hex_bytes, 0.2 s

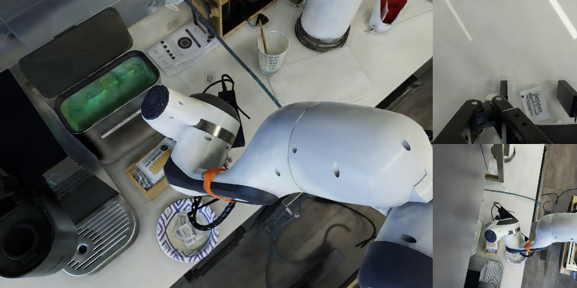R 10 822 298, 38 92 7, 15 1 -99, 58. Camera 837, -2 93 36, 100 2 0

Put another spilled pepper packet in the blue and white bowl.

80380480280080080058E
